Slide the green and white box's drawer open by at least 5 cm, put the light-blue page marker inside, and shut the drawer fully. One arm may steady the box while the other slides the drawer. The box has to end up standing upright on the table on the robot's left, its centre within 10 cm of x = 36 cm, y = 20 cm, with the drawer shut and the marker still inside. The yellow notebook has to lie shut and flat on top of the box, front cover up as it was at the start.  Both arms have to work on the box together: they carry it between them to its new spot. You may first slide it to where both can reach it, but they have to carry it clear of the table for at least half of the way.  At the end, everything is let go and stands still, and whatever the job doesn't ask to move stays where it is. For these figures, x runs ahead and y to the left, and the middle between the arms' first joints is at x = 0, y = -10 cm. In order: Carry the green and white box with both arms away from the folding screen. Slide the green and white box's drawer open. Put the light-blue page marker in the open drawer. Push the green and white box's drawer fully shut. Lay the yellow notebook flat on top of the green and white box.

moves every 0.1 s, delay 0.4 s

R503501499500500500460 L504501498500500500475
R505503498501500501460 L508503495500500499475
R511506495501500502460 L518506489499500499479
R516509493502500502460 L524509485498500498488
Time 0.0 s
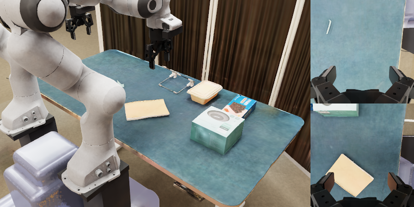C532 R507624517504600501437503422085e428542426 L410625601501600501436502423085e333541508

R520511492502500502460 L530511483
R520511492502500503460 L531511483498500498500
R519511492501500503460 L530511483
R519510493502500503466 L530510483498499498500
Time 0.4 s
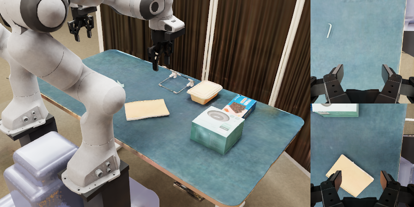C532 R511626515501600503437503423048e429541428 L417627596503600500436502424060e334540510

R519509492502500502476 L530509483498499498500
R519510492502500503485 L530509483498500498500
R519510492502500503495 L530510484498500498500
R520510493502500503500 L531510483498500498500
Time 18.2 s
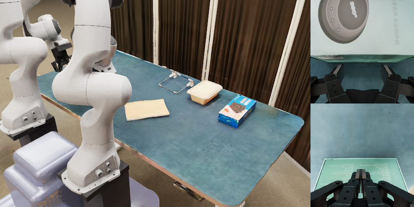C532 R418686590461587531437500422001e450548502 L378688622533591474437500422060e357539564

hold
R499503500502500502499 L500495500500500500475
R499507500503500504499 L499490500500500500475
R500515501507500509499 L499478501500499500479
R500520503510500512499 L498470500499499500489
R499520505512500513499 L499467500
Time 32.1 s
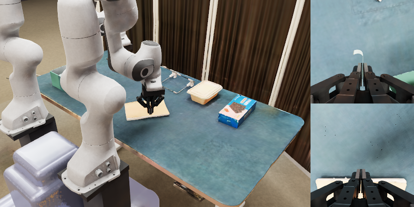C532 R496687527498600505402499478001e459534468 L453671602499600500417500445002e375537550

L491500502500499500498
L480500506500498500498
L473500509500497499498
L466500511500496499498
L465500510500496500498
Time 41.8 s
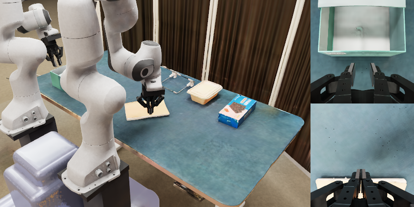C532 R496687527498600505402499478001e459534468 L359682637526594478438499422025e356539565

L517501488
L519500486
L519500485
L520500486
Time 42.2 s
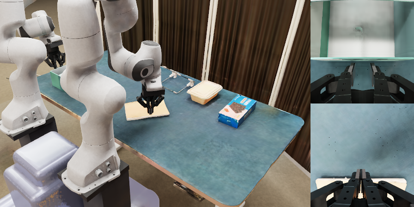C532 R496687527498600505402499478001e459534468 L364687634526594478437499422025e357540568

L519500486
L517501488
L511501492
L509501494
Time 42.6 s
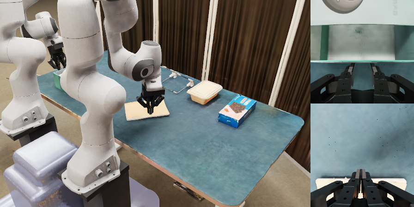C532 R496687527498600505402499478001e459534468 L372687627526594478437499422025e358539564

L509500494
L510500493
L506500496
L505500497
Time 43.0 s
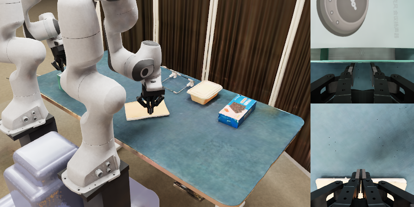C532 R496687527498600505402499478001e459534468 L377687623526594478437499422025e359538561

L505501497
L507501495
L505501497
L504500498
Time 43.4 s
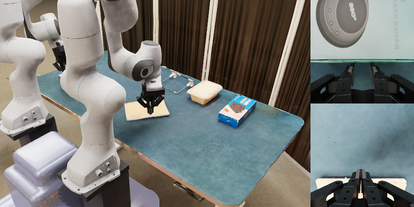C532 R496687527498600505402499478001e459534468 L379687621526594478437499422025e360537560

L504500498
L503500499
L502501499
hold
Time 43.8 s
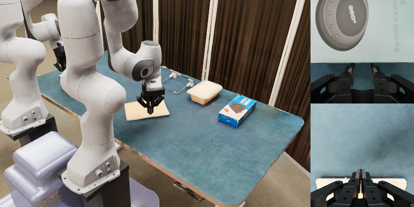C532 R496687527498600505402499478001e459534468 L380687620526594478437499422025e360537559

hold
R500500500500500500540 L499497502500500499520
R500500500500500500540 L497493504500500499520
R500500500500500500540 L494482506500500499516
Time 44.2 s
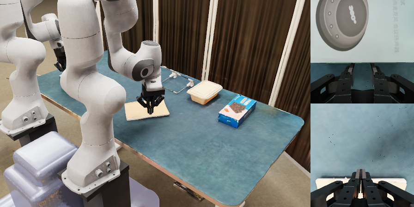C532 R496687527498600505402499478001e459534468 L381687620526594478437499422025e360537559

R500500500500500500531 L492475506500500500508
R500500500500500500522 L496469503
R500500500500500500514 L501469500
R500500500500500500505 L511477495501503501500
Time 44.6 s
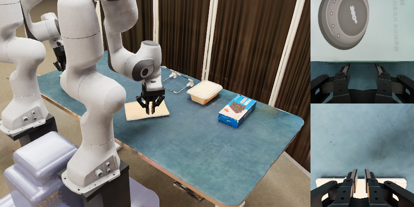C532 R496687527498600505402499478027e459534468 L380682621527594479438500422045e359536555

L518485492501504501500
L528496488501505502500
L531500488502505502500
L531501488503505502500
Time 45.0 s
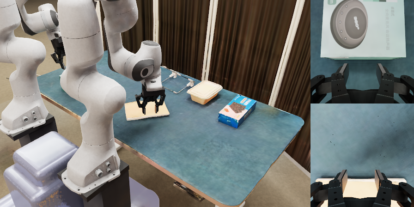C532 R496687527498600505402499478045e459534468 L380672622526594479436501423045e357534547

L531500487503505501500
L532499487503505501500
L532500488502505501500
L532501487502505501500
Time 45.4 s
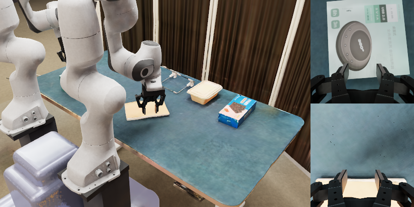C532 R496687527498600505402499478045e459534468 L393671616522595479430500428045e358533542

L532501488502505501500
L532501489503505501500
L533501488502505501500
L532501489502505501500
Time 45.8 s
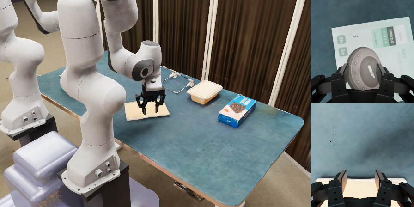C532 R496687527498600505402499478045e459534468 L407671610518596481424501435045e360533540

L533501489502505501500
L533501489503505501500
L532501488502506502500
L532501489502506502500
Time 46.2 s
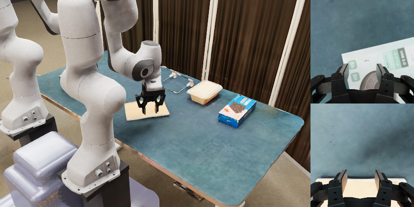C532 R496687527498600505402499478045e459534468 L419671605516597482420502441045e362533539

L532502490502505502500
L532504490502505501500
L531507489502505501500
L532509489502505501500
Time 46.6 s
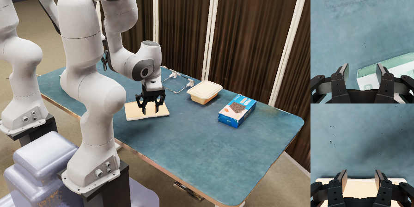C532 R496687527498600505402499478045e459534468 L434671599512598484414502449045e366534541

L532511490503505502500
L533512489502505501500
L532512490502505501500
L531512490502505501500
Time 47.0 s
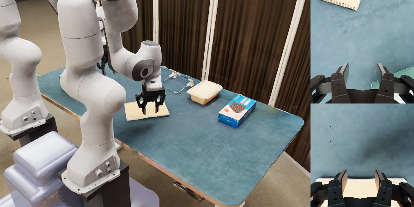C532 R496687527498600505402499478045e459534468 L446673594509599487410502456045e372536546

L532511490503505502500
L533511489502505501500
L532511490502505501500
L531512490502505501500
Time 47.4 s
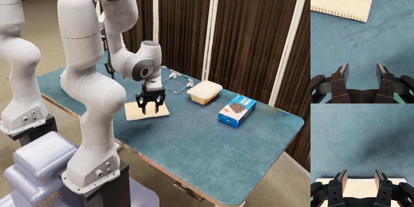C532 R496687527498600505402499478045e459534468 L457677590507599489408502462045e378538551

L531511489502505502500
L519507495501503501500
L514506498501502501500
L513505498501503501500
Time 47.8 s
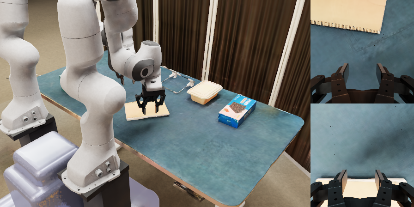C532 R496687527498600505402499478045e459534468 L470682584504600491405501469045e386542556

L519507493501503501500
L516506496
L510505500501501501500
L508504499501502501500
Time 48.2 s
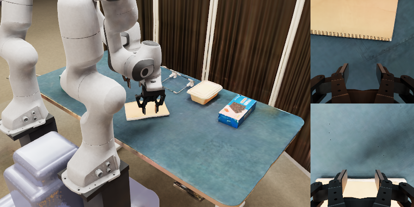C532 R496687527498600505402499478045e459534468 L477684582503600493403501474045e391545558

L509504497
L508503498
L506503500501501500500
L507503499
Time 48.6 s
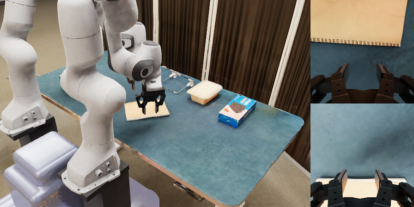C532 R496687527498600505402499478045e459534468 L482686580501600494403500477045e395547559

L506503499
L504503500
L502502502
L501501501
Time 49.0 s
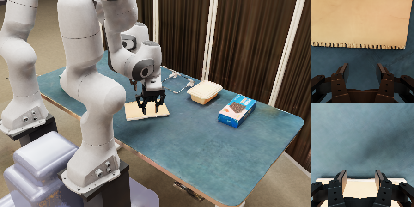C532 R496687527498600505402499478045e459534468 L484686578501600495402500478045e397549560

L501501501
hold
hold
hold
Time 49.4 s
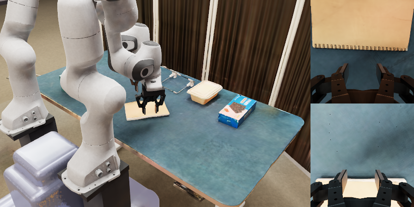C532 R496687527498600505402499478045e459534468 L485687578501600495403500478045e397549560

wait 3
R499506502 L501506500500501500500
R499513504500501500500 L502512500
R498520506 L503520499500502500500
R498520506500502500500 L502520500
R498516506 L502517500500502500500
R499511505 L502511500
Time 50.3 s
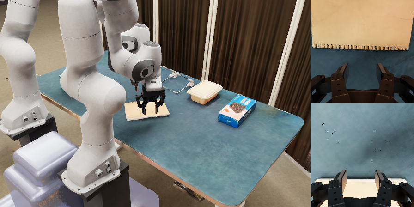C532 R496690528498600505402499479045e462536472 L486690578501600495402500479045e399551561

R499509504 L502508500
R500508502 L501507500
R499508502 L501507500
R500506502 L501506500
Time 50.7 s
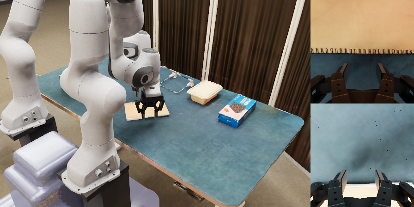C532 R495696530498600505402499481045e467538478 L486696578501600495402500481045e403554563

R500504502 L501505499
R501503501 L500504500
R501504501 L500504500
R500505501 L500504500
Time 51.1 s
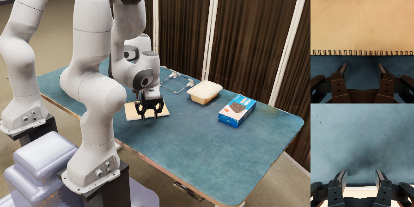C532 R495699530498600505402499481045e469540482 L487699578501600495402500481045e404556564

R500504501 L500504500
R500502501 L500505500
R500502501 L500504500
R500502501 L500504500
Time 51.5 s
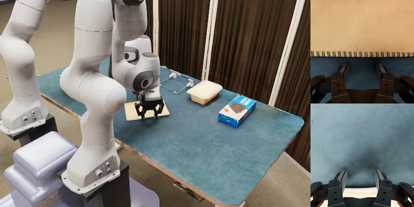C532 R495701530498600505402499481045e471541484 L487700578501600495402500481045e405557564

R500502501 L500504500
R500502501 L500504500
R500502501 L500504500
R500502501 L500504500
R500502501 L500504500
R500502501 L500504500
R500502501 L500504500
R500502501 L500504500
R500502501 L500504500
R500502501 L500504500
R500502501 L500504500
R500501501 L500503500
L500502500
R499500503 L500501498
R499499504 L500500496
R499499507 L501500493
R499500508 L501500491
R499500506 L501500492
R499500505 L500500494
R499500504 L500500495
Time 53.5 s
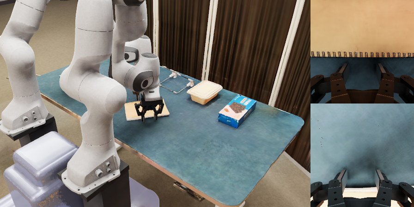C532 R495700532499600505402500481045e471541484 L487700577501600495402500481045e405557564

R499500504 L500500494
R500498504 L500498494
R499496504 L500497494
R499487504 L500488494
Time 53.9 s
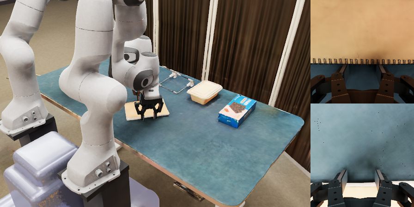C532 R495701534499600505402500481045e470542485 L488700575501600495402500481045e406557563

R499479504 L500480494
R499478504 L499479494
R499484504 L499485494
R499493504 L499495494
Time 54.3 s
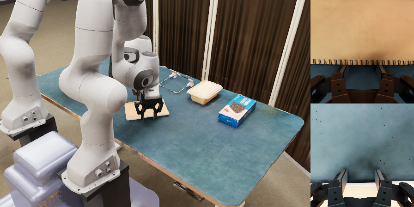C532 R495700534498600504402499481045e469541484 L488699575501600496402500481045e405556562

R500496504 L500498494
R500497504 L500498494
R500497504 L500498494
R500497504 L500498494
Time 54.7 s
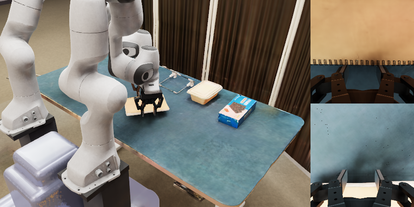C532 R494694534498600504402499481045e466538478 L488693575501600496402500481045e402553561

R500497505 L500499495
R499497505 L500499495
R499497505 L500500495
R499497505 L500500495
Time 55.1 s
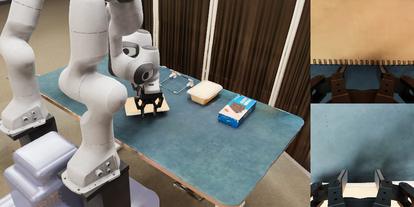C532 R495694533498600504402499481045e465538478 L488693575501600496402500481045e402552561

R500497505 L500499495
R500497505 L500499496
R500497505 L500499496
R500497505 L500499496
R500497505 L500499496
R500497505 L500500495
R500497505 L500500495
R496495507 L496498497
R493493510 L492495499499499500500
R486488515501497500500 L482490503499497500500
R482484518501496500500 L476486505499495500500
R478481520501495500500 L471484507500495500500
R477481521501495499500 L471484507500495499500
R478482521500495500500 L472485506499495499500
